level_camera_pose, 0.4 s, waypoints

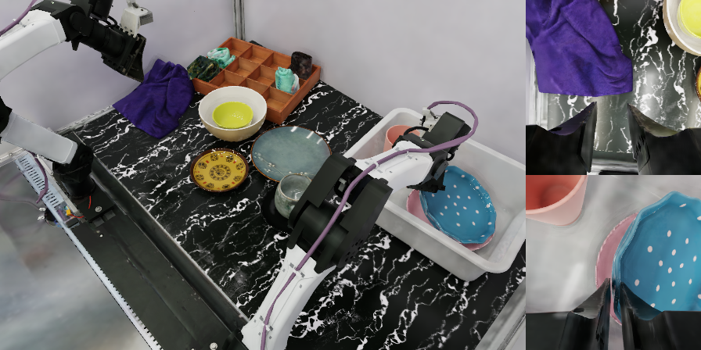R 360 718 590, 36 73 58, 92 -17 -36, 8. L -320 622 877, 43 75 50, 76 0 -65, 30. Camera 823, 0 76 65, 100 0 0
R590680398536573558592483464008 L420656469543575550576500435030

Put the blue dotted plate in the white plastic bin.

R584694403530570565594490467000 L420656469543575550576501435030
